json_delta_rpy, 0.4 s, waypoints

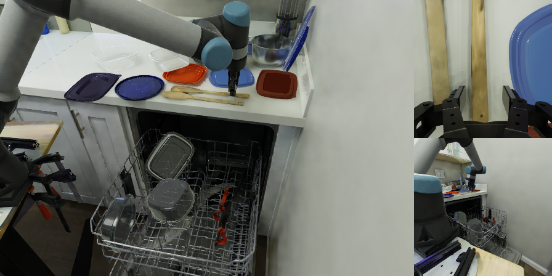R 713 315 36, 6 27 -96, 26 93 27, 45. Camera 564 -537 521, 4 76 -65, 100 -6 -1

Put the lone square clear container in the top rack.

{"arm": {"position": {"x": -0.2, "y": 1.2, "z": 50.0}, "rotation": {"roll": -0.2, "pitch": 0.0, "yaw": -0.1}, "grip": 0.52}}
